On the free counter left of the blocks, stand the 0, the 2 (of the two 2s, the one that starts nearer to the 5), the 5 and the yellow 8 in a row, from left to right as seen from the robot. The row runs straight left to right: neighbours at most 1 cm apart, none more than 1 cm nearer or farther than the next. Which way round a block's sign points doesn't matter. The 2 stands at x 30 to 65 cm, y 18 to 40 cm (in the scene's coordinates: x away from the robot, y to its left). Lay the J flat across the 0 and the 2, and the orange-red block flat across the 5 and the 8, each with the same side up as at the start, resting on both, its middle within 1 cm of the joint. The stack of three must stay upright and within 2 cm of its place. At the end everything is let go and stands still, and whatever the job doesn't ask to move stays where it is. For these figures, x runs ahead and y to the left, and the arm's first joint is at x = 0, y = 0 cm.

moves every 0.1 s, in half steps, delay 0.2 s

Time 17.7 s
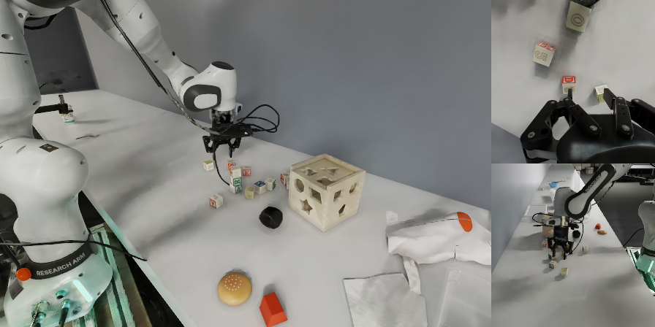C527 R475601460489597523405497468060e413474375

R560502482477534492500
R555506485479530494500
R550506487480528495500
R548506487480526495500
R545504487481522496500
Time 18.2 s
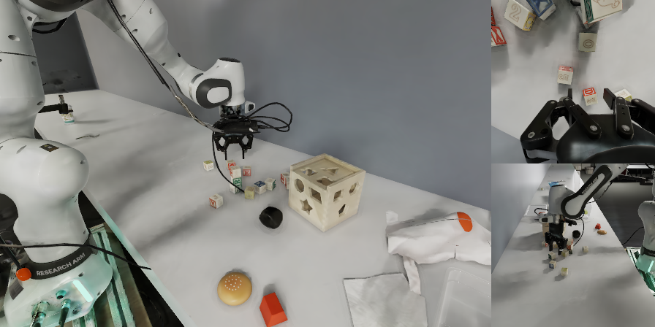C527 R487601456497599513400498490060e415475378

R539504490484520496500
R532504492486516495500
R528506491487514496500
R525506491487514496500
R525504491487512496500
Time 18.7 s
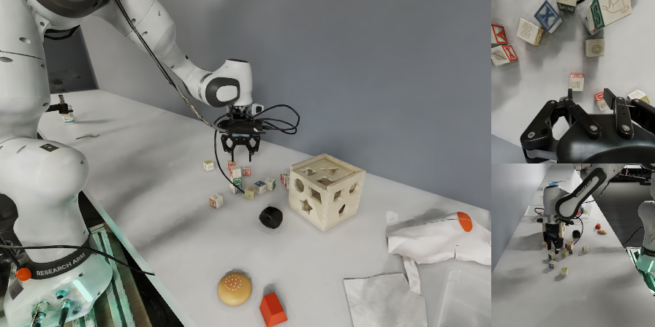C527 R493603454498600506400498502060e416478383

R525504491487512496500
R521500492490510496500
R517498494491508495500
R512496492493506496500
R510494493493504496500
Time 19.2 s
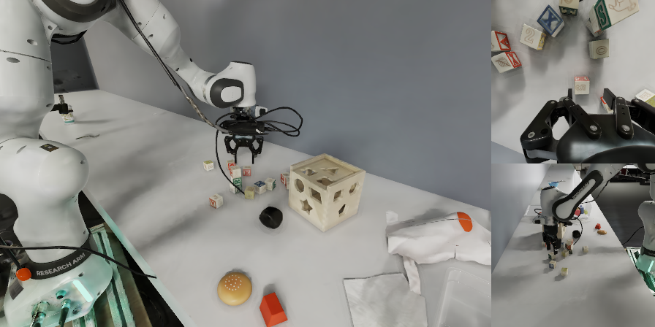C527 R496605454498600503400498507060e417480386

R510492493494504495500
R510492493494504495500
R505492494496504496500
R500494497
R497496500
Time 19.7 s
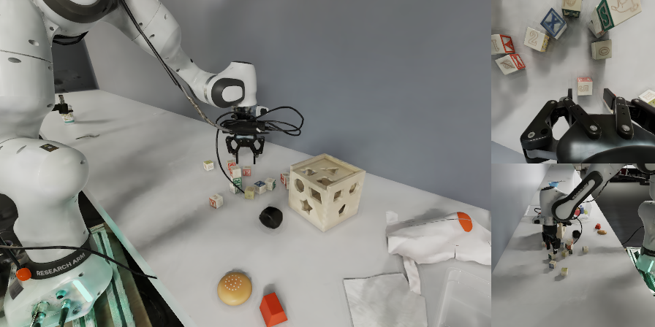C527 R497605453499600501400499509060e418480387

R496498502
hold
hold
hold
hold
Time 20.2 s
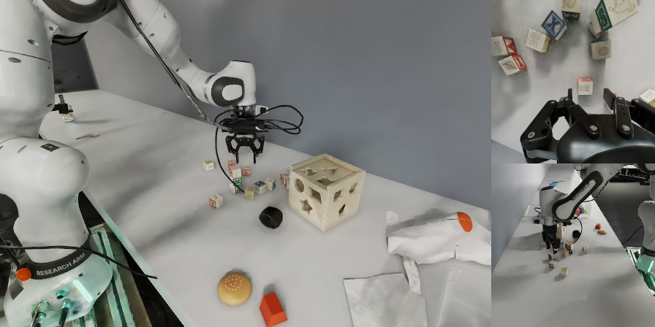C527 R497604453500600500400500510060e417480387

R504514501500496500500
R510526507
R510526507
R510536507
R510538510
R510538512503494500500
R512530514506496500500
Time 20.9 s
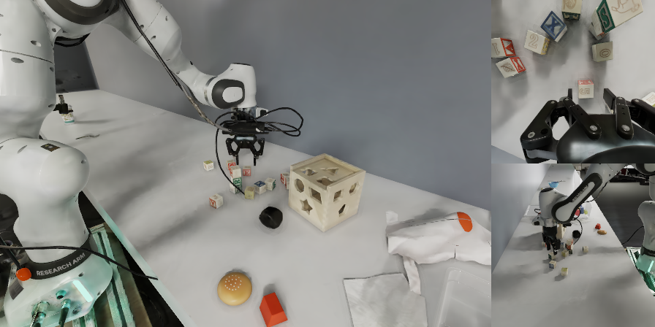C527 R497607452500600498400500510060e418481388

R510528515508496500500
R510526515508496500500
R509528514508496500500
R508524515508496500500
R505526513508496500500
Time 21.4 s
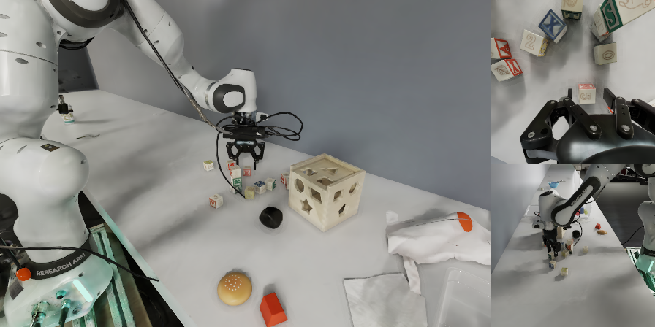C527 R497611451500600496400500509060e418483390

R503524511510496498500
R503522511510498498500
R502518510508498500500
R500516508510498501500
R502514510510498501500
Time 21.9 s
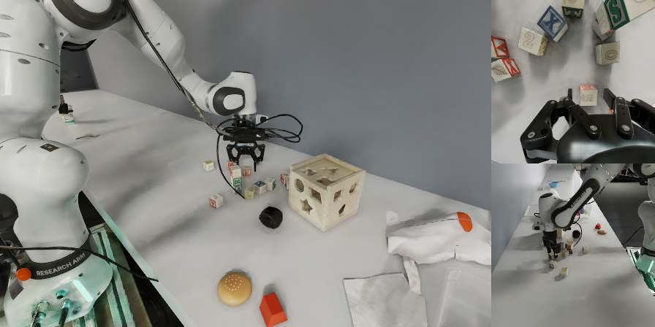C527 R498613452500600496400500509060e419484391

R502514510510498501500
R502514510508496500500
R502512504507498498500
R500510503
R499504501
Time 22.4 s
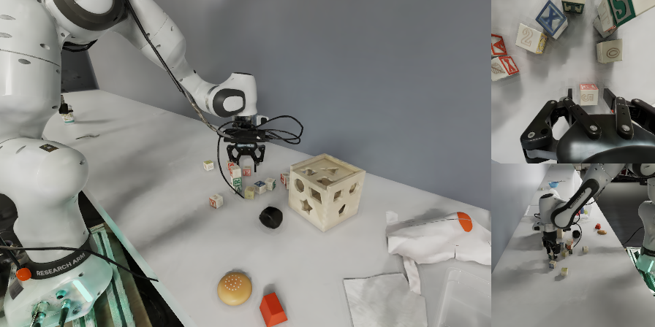C527 R498614452500600498400500508060e419484392

hold
hold
hold
hold
R500498500500500500460
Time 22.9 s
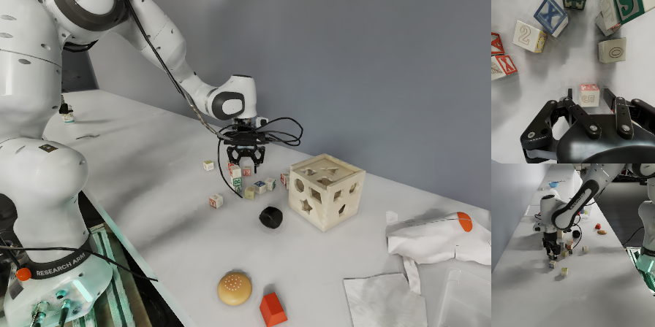C527 R498615453500600500400500508060e419484392

R500498500500500500460
R500498500500500500460
R500498500500500500460
R500496500500500500464
R500496500500500500470
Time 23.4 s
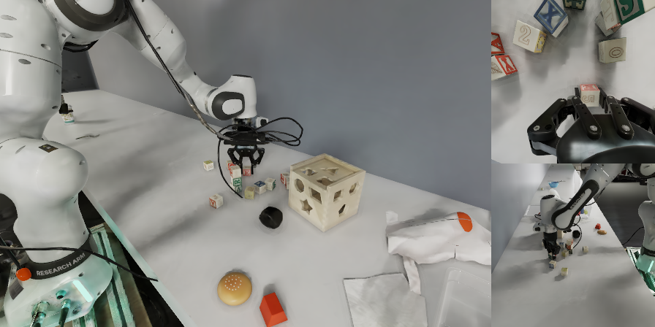C527 R498615453500600500400500508033e419484392

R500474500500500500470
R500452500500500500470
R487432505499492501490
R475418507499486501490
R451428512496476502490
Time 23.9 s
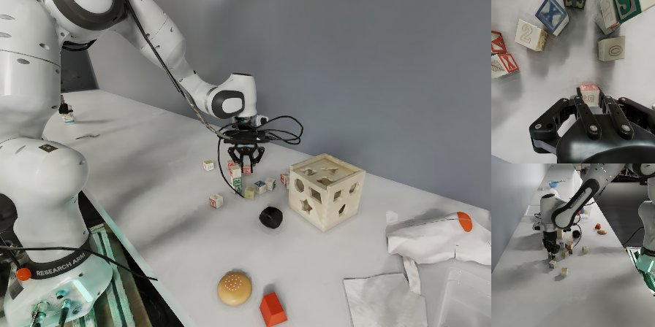C527 R498613454501600501400501508030e419483390

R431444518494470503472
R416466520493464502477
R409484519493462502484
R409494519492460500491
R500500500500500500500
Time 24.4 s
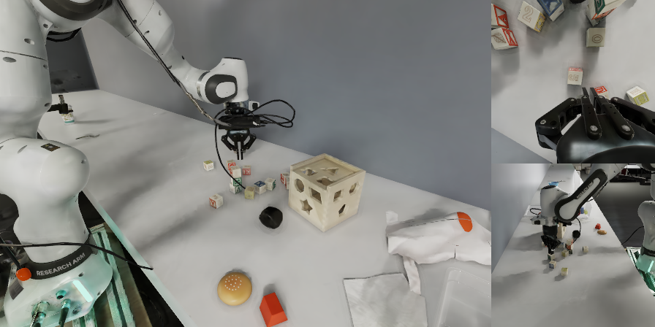C527 R490602460500600503400501492006e415479385

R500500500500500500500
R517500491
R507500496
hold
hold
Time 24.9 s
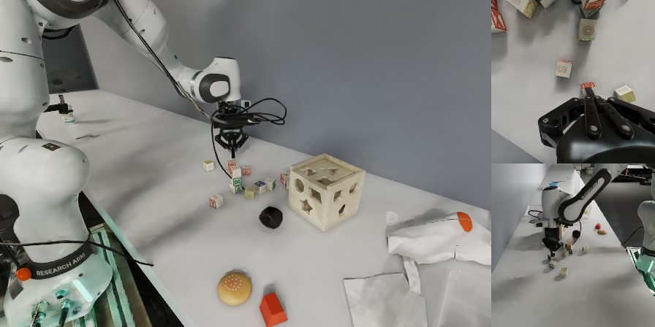C527 R485602462500600503401500485000e414478383

hold
R517490491497508500520
R533478482497514500520
R549482471496522499540
R554490466494524500540
R548498466493524502540
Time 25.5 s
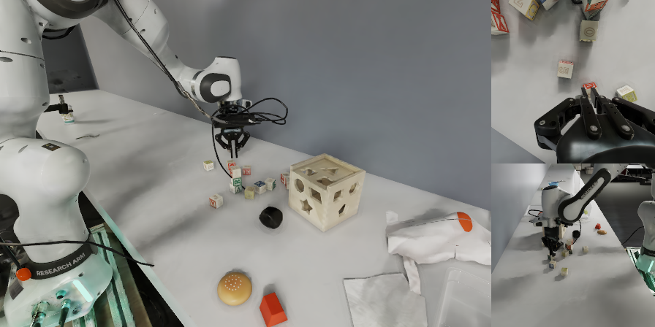C527 R487601461500600504401501487018e414478383

R539502470492520503530
R529510481492518503521
R522516488492516503512
R518520492492514503500
R517522494492514503500
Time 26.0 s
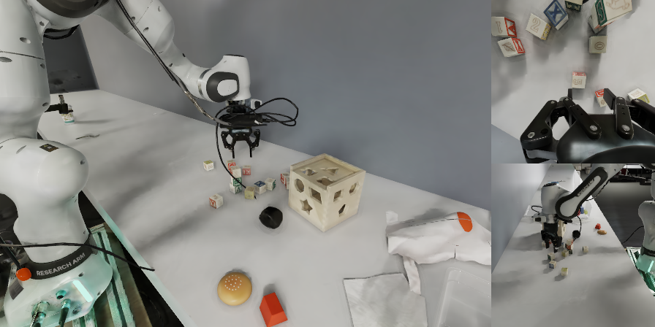C527 R494600456501600503400501497061e416478383

R518522495493512502500
R520520494493512502500
R518516495493512502500
R517512497496510502500
R514508499496508502500
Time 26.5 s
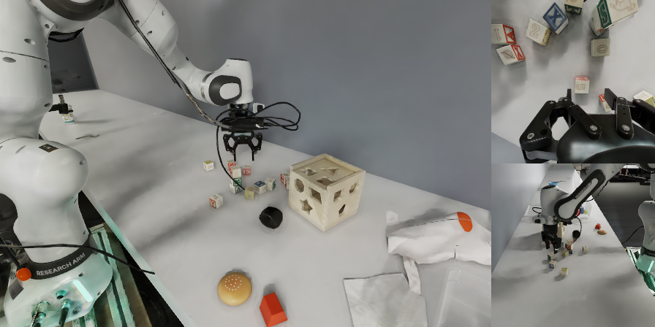C527 R496603454501600502400501501063e417479384

R510506501496508502500
R510504501496506502500
R509504503496506502500
R507504501496506502500
R506504500
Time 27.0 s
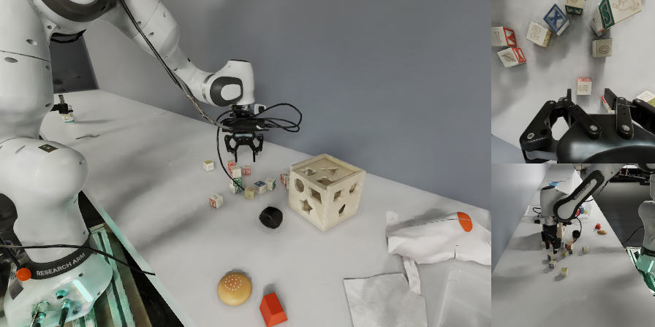C527 R497604454501600501400501503063e418480385

hold
hold
hold
R496498499
R496498499
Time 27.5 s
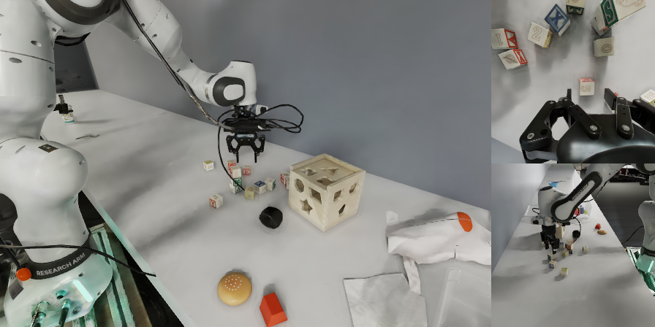C527 R498605454500600500400500506063e418481387

R496498499
R496498499
R496498499
R496498499
R496498499
R496498499
R496498499
R497498497
R497498497
R497498497
R497498497
R497498497
R497498497
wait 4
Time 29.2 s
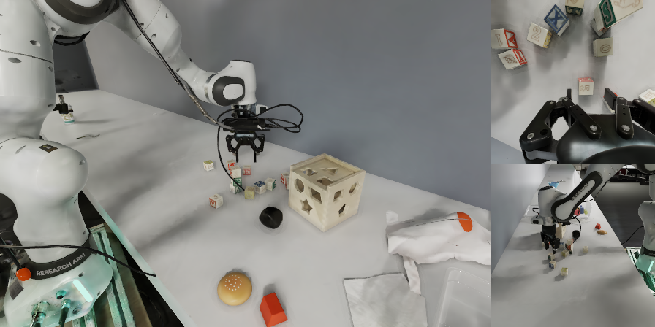C527 R497604454500600500400500506063e418481387

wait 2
R504516504
R507528507500498500500
R509528508
R510538510
R512542511
R513544512
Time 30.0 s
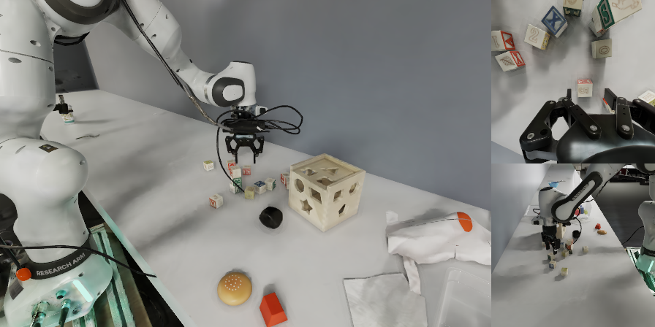C527 R497605454499600499400499506063e418481387

R515536514503496497500
R516534512503494497500
R515532511503494497500
R515532511504494496500
R515530511504496496500
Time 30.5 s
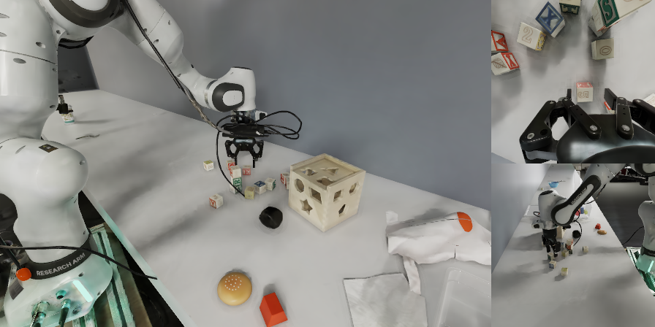C527 R496610454499600498400499507063e419482389

R513530507503496497500
R510528504504496498500
R512524505504496498500
R512522508506496497500
R513518509506494497500
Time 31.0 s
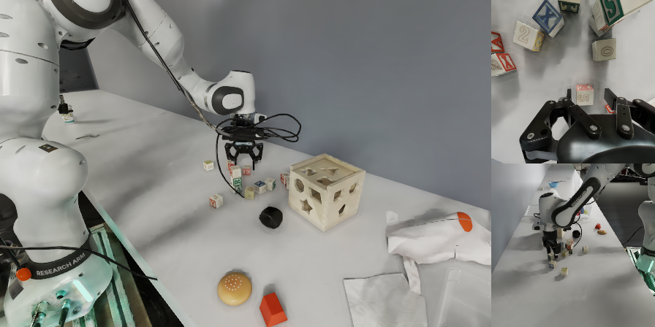C527 R496612453499600498400499507063e419483390

R513516509506494497500
R513516509504494498500
R513514509504496498500
R513514507
R510512507
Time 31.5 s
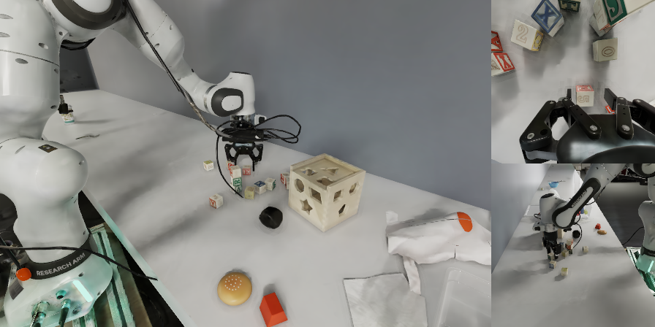C527 R496613453499600499400499506063e419483390

R506506505
R503502506
R503498506
R503496506
R504496504
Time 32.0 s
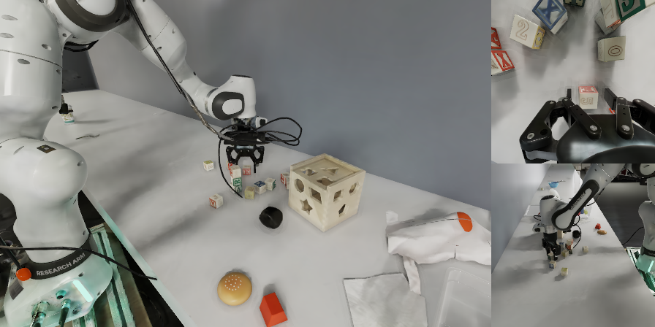C527 R497615454500600500400500505063e420484391

hold
hold
hold
hold
hold
